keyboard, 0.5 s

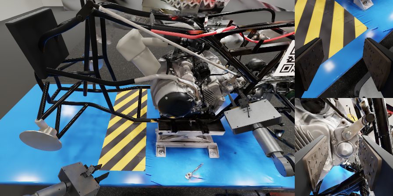R 381 405 453, 2 0 100, 87 -50 -2, 34. L -211 692 249, 49 67 55, 75 -1 -66, 46. Base. Camera 863, 0 68 74, 100 0 0

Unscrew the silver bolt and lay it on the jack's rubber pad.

R> d12 r2 w55 x8 L> x1
